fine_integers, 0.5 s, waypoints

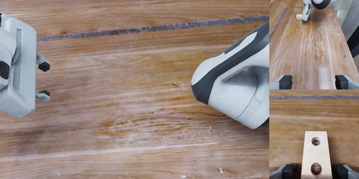R 580 -319 13, 50 1 -87, 1 -100 0, 55. L 490 144 190, 0 -57 -82, -100 0 0, 61. Camera -19 16 893, 55 -6 -83, -11 -99 0
57957,-31886,1326,-30313,-94,-8086,5481,48998,14381,19016,18732,-18726,5928,6086

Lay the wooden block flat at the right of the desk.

56832,-32041,7691,-30304,45,-8215,5438,48998,14381,19016,18744,-18729,5925,6030
